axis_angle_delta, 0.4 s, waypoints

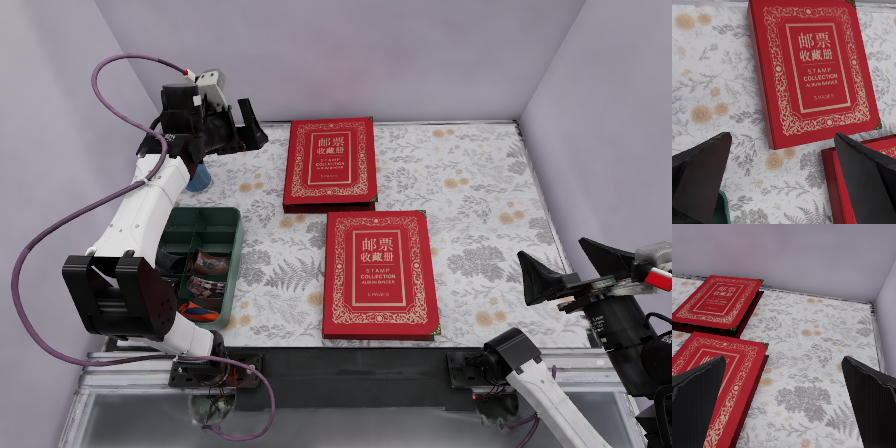R 110 -295 374, 98 21 5, 21 -98 2, 93. L 447 235 273, 80 -31 -51, -17 -94 31, 86. Camera -128 21 852, 52 2 -86, 0 -100 -2

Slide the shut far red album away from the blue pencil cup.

right position: 0.0 0.0 0.0
left position: 8.9 -2.9 -7.8; rotation: -0.60 0.45 0.66 8.6; gripper: 8.1
